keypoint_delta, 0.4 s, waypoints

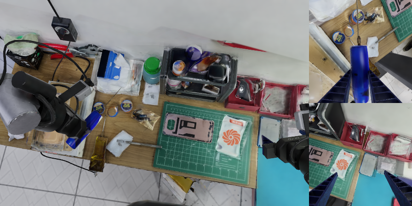R 346 775 131, -8 82 56, 99 0 15, 103. L -201 829 164, 35 94 4, 72 -24 -65, 35. Camera 961, 0 96 27, 100 0 0

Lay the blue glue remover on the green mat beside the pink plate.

L630515471461513504526492469
